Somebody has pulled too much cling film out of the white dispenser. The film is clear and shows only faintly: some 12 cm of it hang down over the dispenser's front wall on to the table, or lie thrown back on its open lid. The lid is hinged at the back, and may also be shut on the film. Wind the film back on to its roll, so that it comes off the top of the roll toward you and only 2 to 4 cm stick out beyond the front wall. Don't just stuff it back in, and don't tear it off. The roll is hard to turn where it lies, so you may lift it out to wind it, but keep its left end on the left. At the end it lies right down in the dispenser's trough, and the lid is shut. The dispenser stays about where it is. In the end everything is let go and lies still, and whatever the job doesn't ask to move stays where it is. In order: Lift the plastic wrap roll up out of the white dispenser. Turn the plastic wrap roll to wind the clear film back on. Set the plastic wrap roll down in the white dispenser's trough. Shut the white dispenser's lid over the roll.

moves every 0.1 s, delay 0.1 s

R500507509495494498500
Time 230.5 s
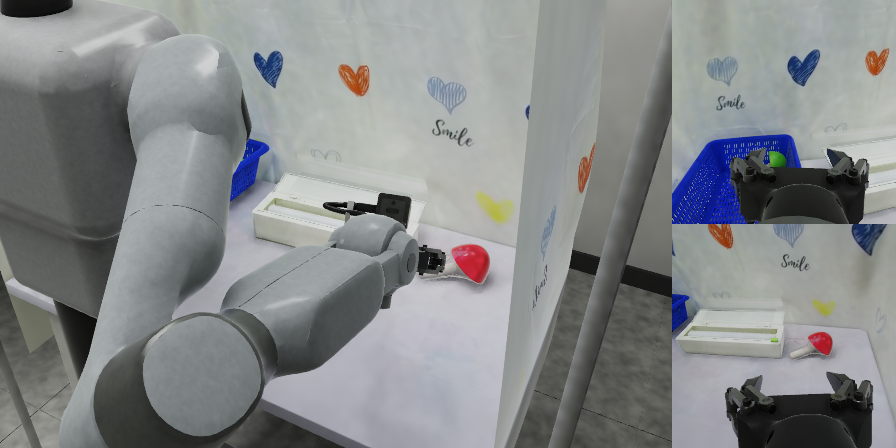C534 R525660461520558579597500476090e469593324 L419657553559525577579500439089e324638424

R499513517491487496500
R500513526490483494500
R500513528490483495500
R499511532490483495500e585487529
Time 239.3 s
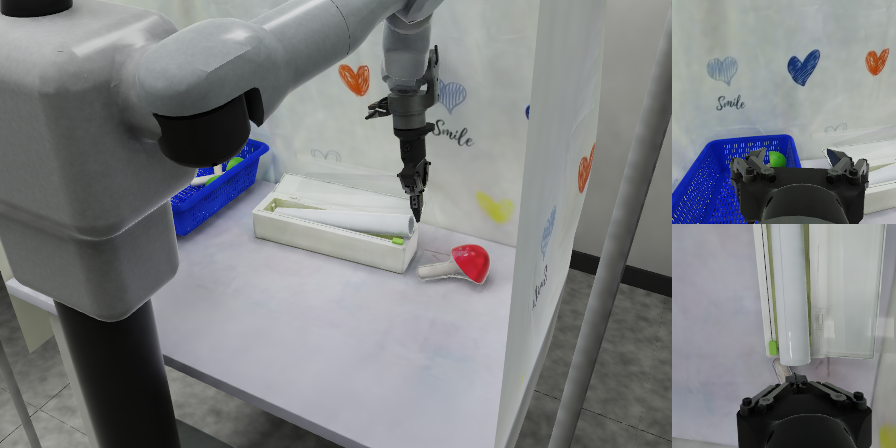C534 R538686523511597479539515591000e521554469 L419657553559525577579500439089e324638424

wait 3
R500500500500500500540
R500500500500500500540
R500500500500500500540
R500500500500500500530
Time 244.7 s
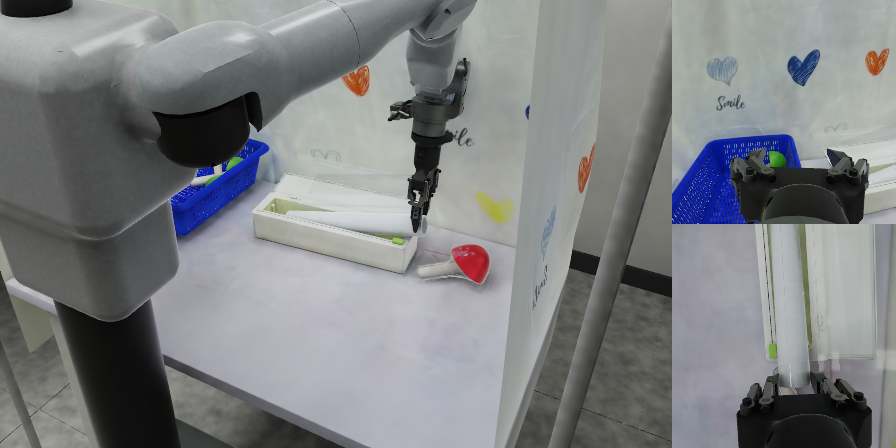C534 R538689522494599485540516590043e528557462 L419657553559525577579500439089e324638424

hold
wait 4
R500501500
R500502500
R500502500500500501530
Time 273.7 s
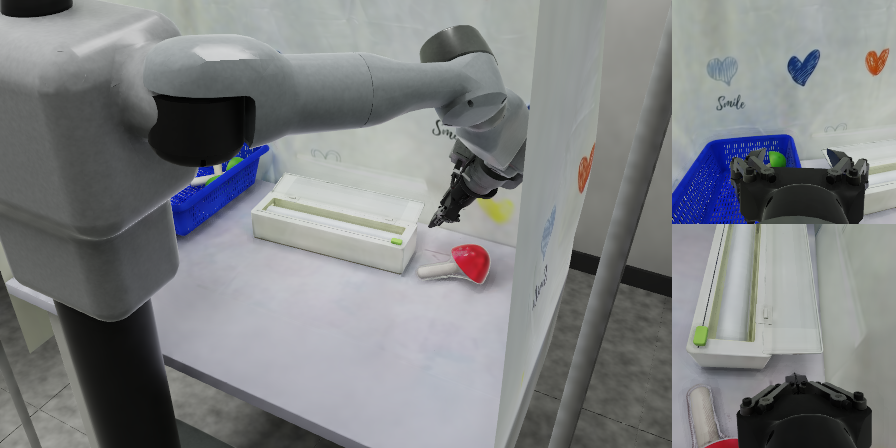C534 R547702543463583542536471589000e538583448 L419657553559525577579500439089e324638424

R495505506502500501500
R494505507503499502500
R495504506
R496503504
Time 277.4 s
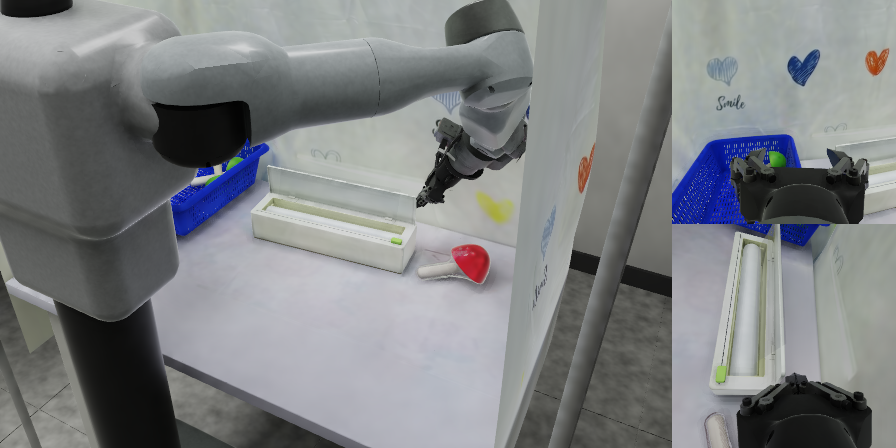C534 R536688539462581544535469588000e544570436 L419657553559525577579500439089e324638424

R493498482
R493500483
R493502484
R494504484
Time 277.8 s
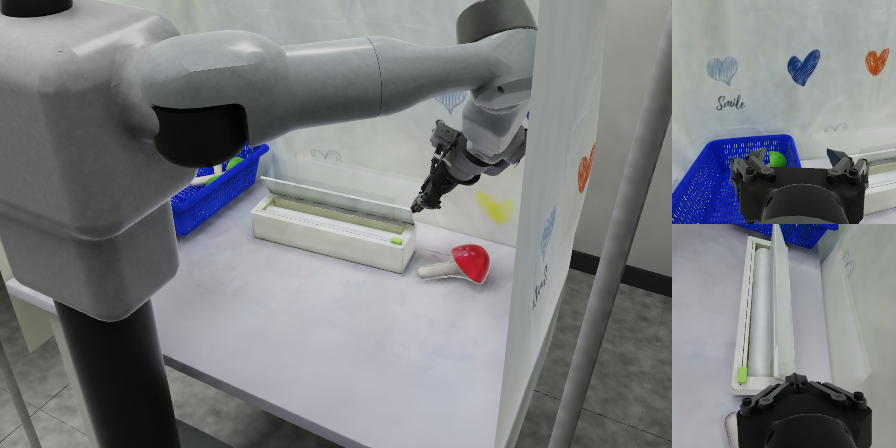C534 R533688533462581544535469588000e546568430 L419657553559525577579500439089e324638424

R496500486498501499500
R498495488497502497500
R495485491494502494500
R494481490492503491500
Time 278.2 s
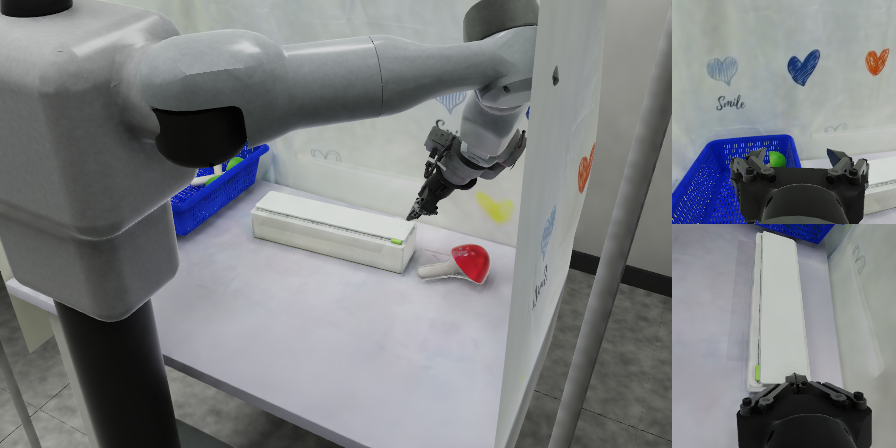C534 R533688527468586540537472589000e546564426 L419657553559525577579500439089e324638424

R487479493491503489500
R483482491490503487500
R482488494493501491500
R484493498496499495500
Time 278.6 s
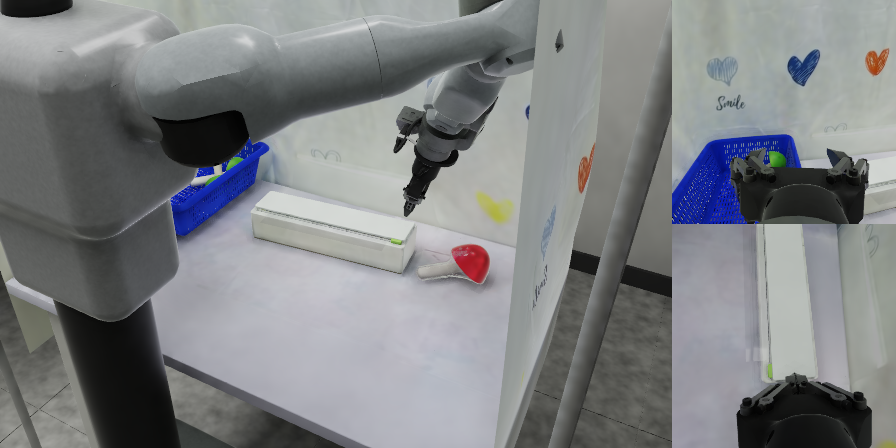C534 R529681524484594530538477590000e545556426 L419657553559525577579500439089e324638424

R492500497496500496500
R491500498497500497500
R491499498497500497500
R493500498497500497500
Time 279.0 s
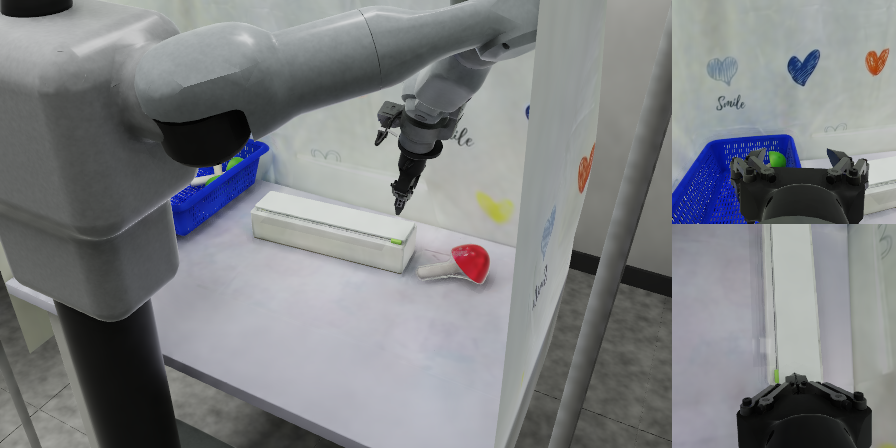C534 R527681522489596526538480590000e544553429 L419657553559525577579500439089e324638424

R495499499
R497500500
hold
hold
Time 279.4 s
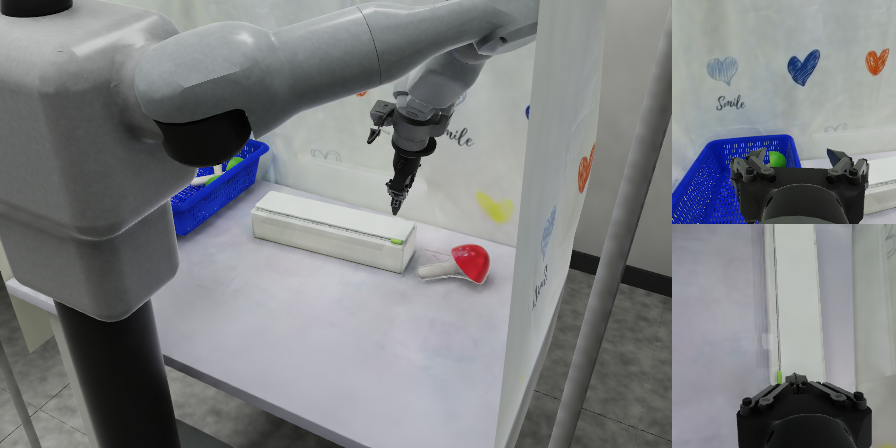C534 R525681522491597524537481591000e543551430 L419657553559525577579500439089e324638424

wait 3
R498494497500500500536
R497488494500500500536
R496483492500500500540
R497481492500500500540
R498484493501500500540
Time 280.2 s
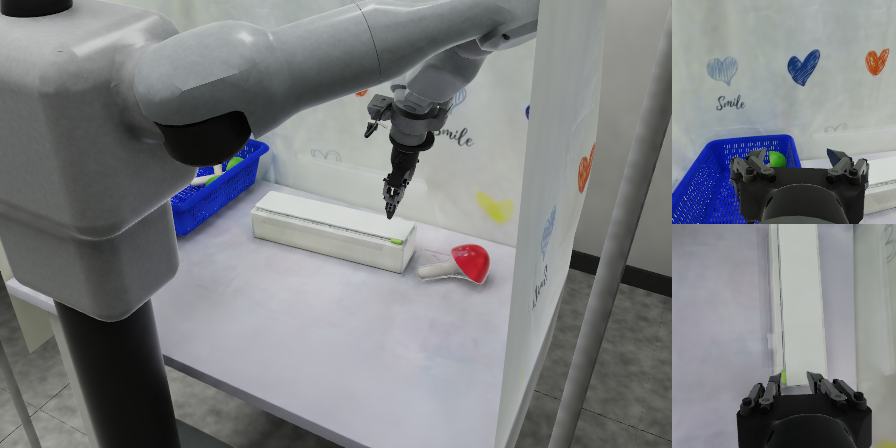C534 R524676519491597523537482591050e544549427 L419657553559525577579500439089e324638424

R499486496501500500540
R499493497500500500524
R500496500500500500511
hold
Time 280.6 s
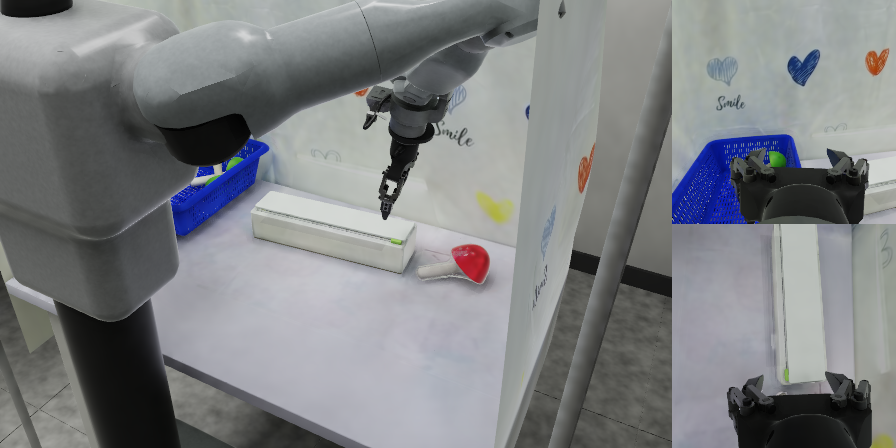C534 R524673518491597524537481591089e544548424 L419657553559525577579500439089e324638424

hold
hold
hold
hold
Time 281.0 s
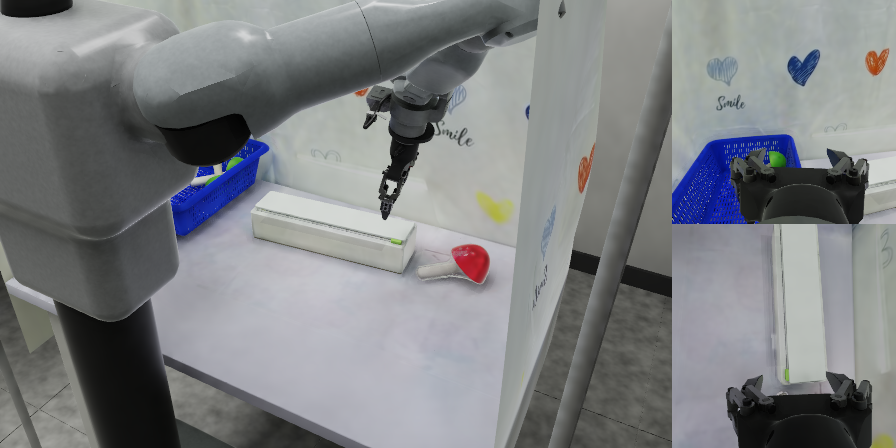C534 R524673518491597524537481591089e544548424 L419657553559525577579500439089e324638424

hold
hold
hold
hold
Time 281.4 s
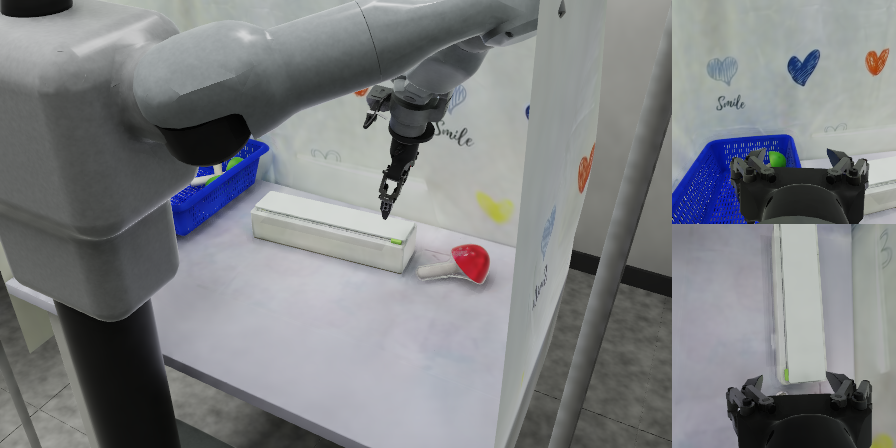C534 R524673518491597524537481591089e544548424 L419657553559525577579500439089e324638424

hold
hold
hold
hold
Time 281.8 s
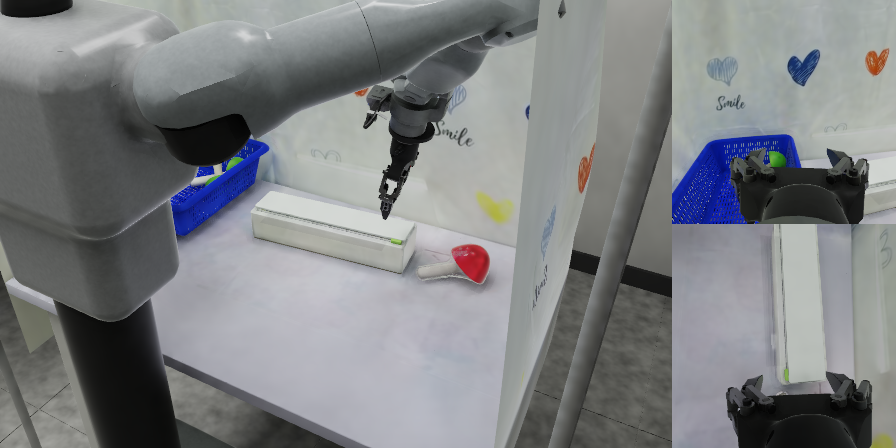C534 R524673518491597524537481591089e544548424 L419657553559525577579500439089e324638424

done
